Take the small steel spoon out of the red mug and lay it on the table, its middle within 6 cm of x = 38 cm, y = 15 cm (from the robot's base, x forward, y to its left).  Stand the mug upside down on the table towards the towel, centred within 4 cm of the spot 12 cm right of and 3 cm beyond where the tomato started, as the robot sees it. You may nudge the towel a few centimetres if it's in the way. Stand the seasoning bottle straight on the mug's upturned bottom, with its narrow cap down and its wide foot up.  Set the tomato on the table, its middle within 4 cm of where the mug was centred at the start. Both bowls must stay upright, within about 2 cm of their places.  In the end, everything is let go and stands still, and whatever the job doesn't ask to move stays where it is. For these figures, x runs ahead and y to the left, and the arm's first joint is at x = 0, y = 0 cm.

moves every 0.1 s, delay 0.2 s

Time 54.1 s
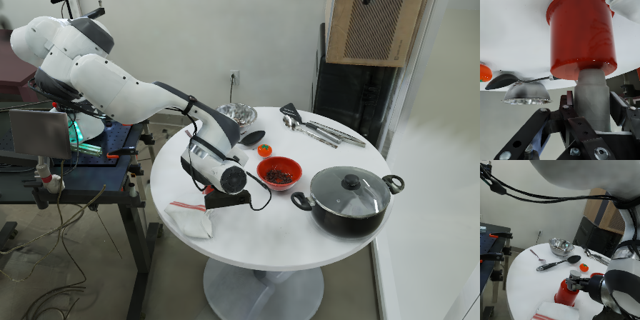C539 R480705495478554581403496477040e401598469

R503483506507498497490
R503483506507498497490
R502485504506499497490
R501489502504499498490
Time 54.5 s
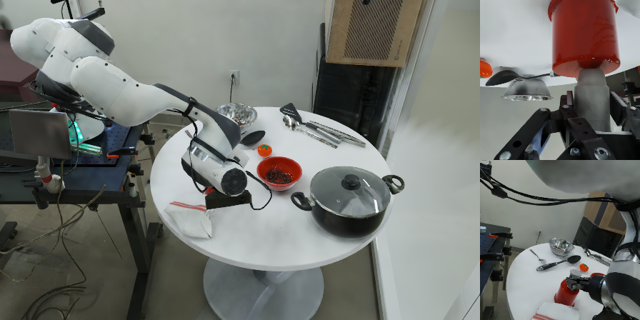C539 R481703496478552583403497476040e401599469

R499494501
R499497500
hold
hold
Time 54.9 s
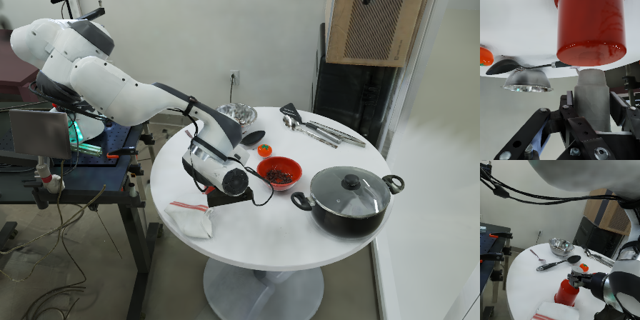C539 R481700496478549584403500475040e401599469

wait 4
R500502501
R499504501500500499490
R499508502500500498490
R499512502501500496490
R499515502500501496490
R500517501500501497490
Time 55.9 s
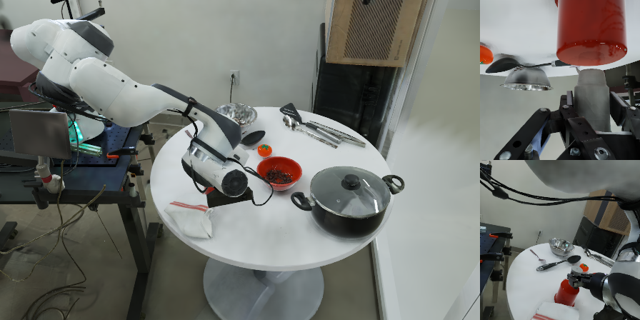C539 R481701497478548585403502474040e401600468

R501516500499501498490
R502514499
R503511498497501498490
R503509497497501498490
